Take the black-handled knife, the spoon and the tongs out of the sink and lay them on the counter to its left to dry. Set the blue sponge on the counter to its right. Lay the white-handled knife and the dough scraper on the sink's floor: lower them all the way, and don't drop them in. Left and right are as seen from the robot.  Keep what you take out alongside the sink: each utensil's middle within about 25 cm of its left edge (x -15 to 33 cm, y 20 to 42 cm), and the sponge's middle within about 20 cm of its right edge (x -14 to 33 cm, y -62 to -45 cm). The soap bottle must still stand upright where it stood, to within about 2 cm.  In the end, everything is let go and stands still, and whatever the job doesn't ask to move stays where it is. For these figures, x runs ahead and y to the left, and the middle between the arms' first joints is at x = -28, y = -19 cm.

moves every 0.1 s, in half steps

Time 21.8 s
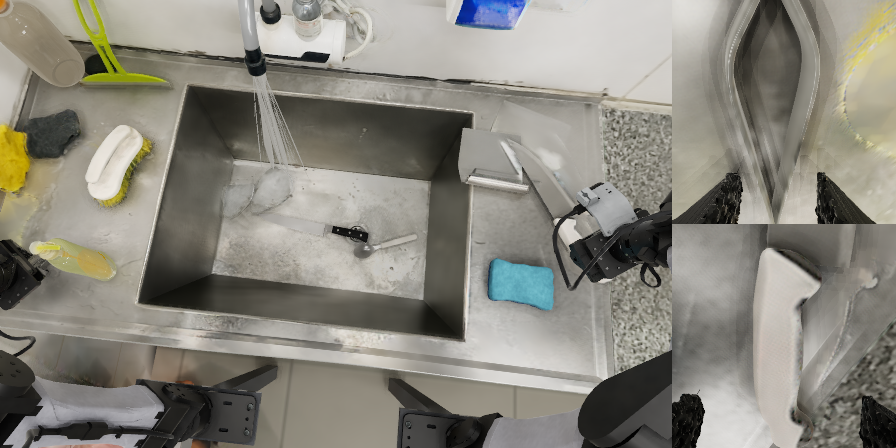C575 R606678289509598515587485547076 L365689283490596527436473572038

L496470500
L498470500
L498470500
L504456498500500500500
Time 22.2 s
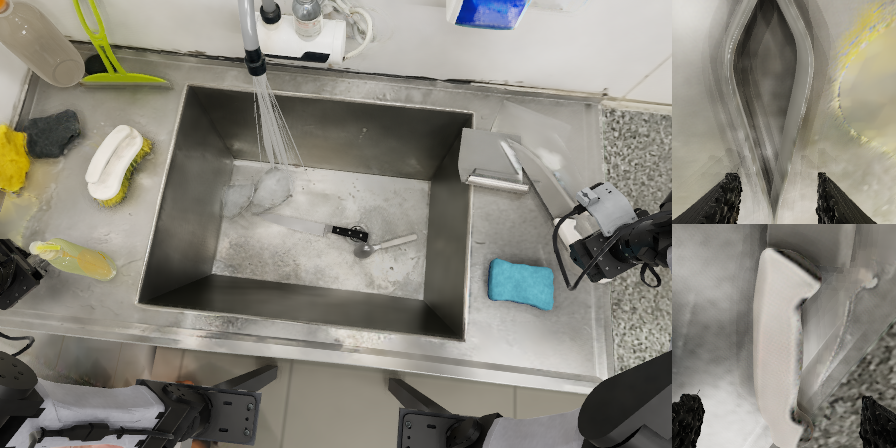C575 R606678289509598515587485547076 L365688283489596527437473572038

L511448493497500494500
L513422491502502496500
L515402487504506498500
L525374468514518503537
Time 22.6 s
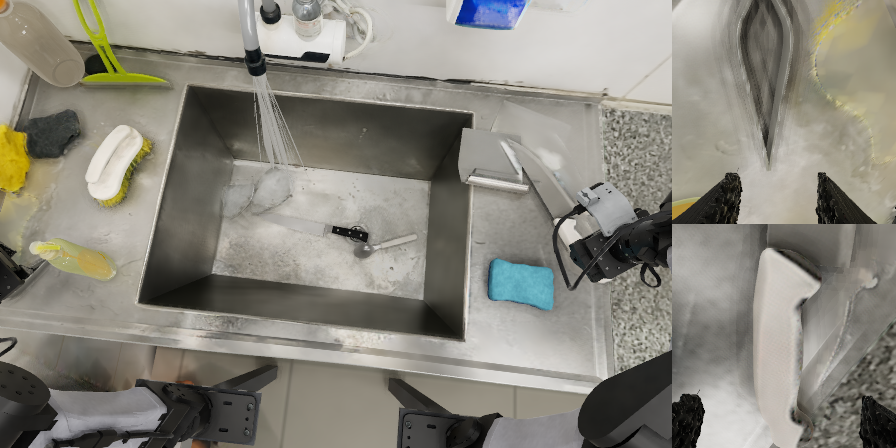C575 R606678289509598515587485547076 L366676282488596527437472573047

L534356451523530510537
L556344431534548517520
L573340425538566523500
L601364441537582529500
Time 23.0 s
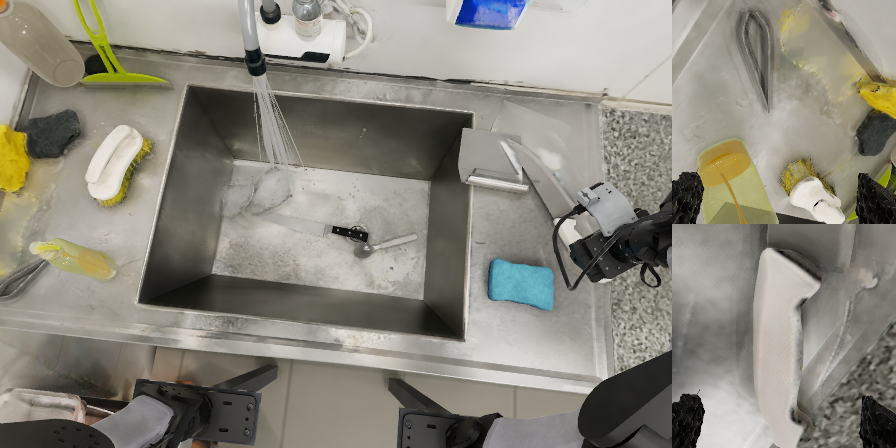C575 R606678289509598515587485547076 L371650269480588542454454576075

L621390457533592531500
L635424482527598536500
L642448495526600538500
L648486513520600538500
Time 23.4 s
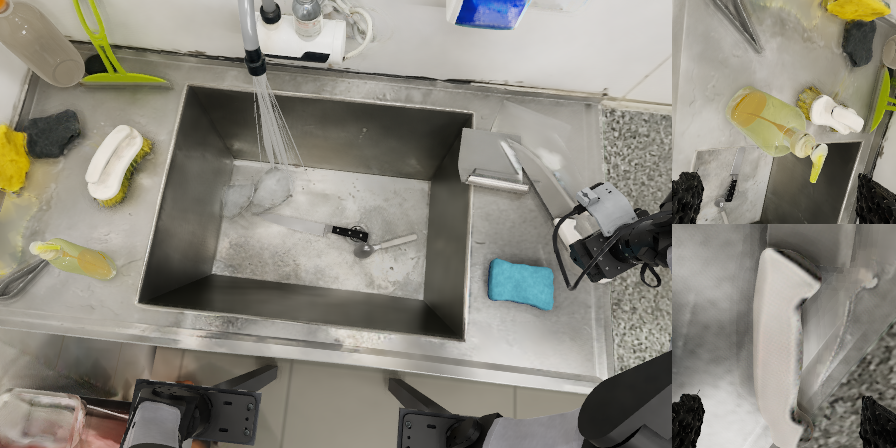C575 R606678289509598515587485547076 L390636262484580558498441581075

L645510525518596541500
L640536541516594543500
L635550554514592545500
L624560565516584543500
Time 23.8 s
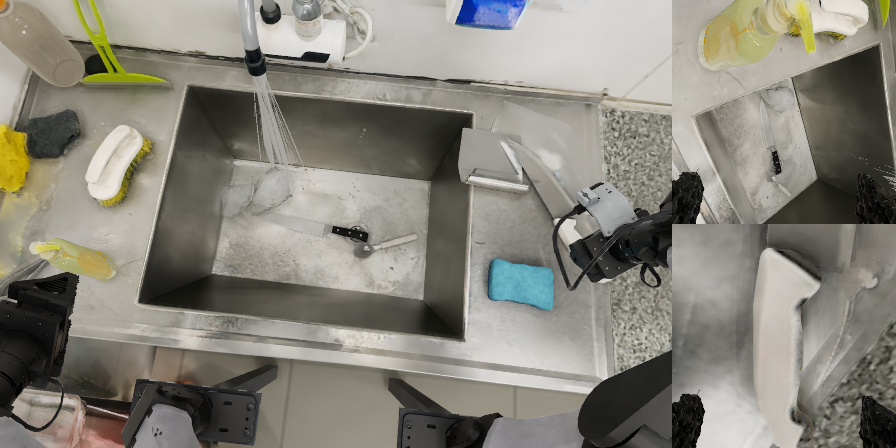C575 R606678289509598515587485547076 L415643265498576565544443569075

L605562575520576544500
L587564578522566542500
L576562583524556540500
L579572591521552534500
